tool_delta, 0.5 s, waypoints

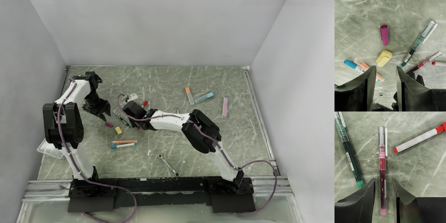R -133 932 514, -35 71 61, 87 0 49, 24. L -275 882 502, 0 100 0, 45 0 89, 30. Camera 968, 3 85 52, 100 -3 0

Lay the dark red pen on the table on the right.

R486498513501500498501 L500502500500500501501
